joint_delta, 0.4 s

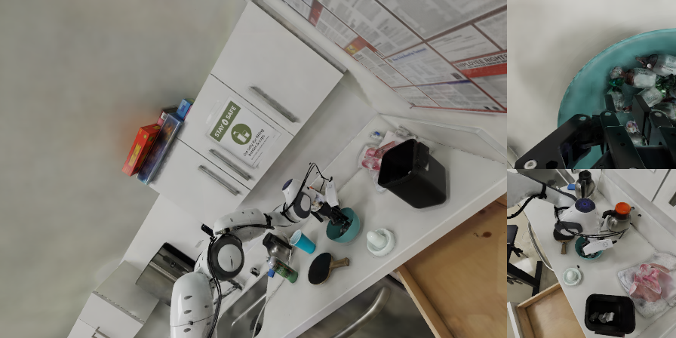R joints -3 50 2 -80 1 138 -105, 766 -7 39, 14 4 -99, -97 -20 -15, 24. Camera 108 -664 597, 66 75 -7, 40 -43 -81

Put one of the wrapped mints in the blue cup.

R501512498490500540504501
